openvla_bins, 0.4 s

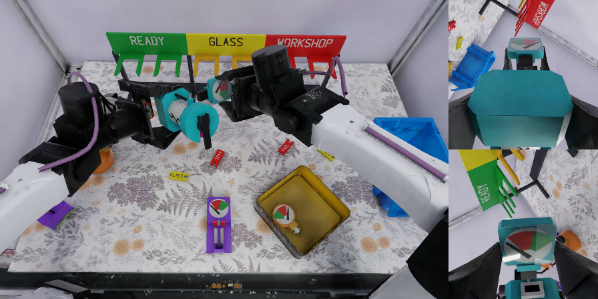R 1 -135 618, -39 -36 85, 14 88 44, 56. L -100 -89 572, 63 -44 64, -9 -86 -50, 82. Camera 708, 1 -50 -87

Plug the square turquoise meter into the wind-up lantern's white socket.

123 133 125 128 128 128 41 128 128 127 128 128 129 105
